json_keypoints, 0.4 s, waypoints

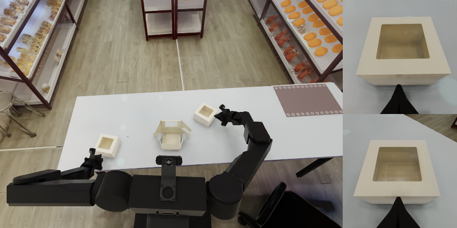R 599 -279 82, 45 69 -57, 84 -55 0, 0. L 293 444 68, 81 -11 -58, -15 -99 -1, 0. Camera -176 -31 1240, 56 4 -83, 4 -100 -2
{"right": {"points": [544.5, -361.3, 149.9, 590.1, -273.3, 81.6, 606.9, -284.2, 81.6]}, "left": {"points": [196.0, 458.2, 137.6, 291.3, 434.6, 67.9, 294.2, 454.3, 68.0]}}

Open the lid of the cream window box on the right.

{"right": {"points": [544.9, -359.1, 156.5, 591.4, -270.9, 89.0, 608.2, -281.9, 89.1]}, "left": {"points": [206.5, 453.3, 149.9, 303.6, 428.9, 82.9, 306.5, 448.7, 83.0]}}
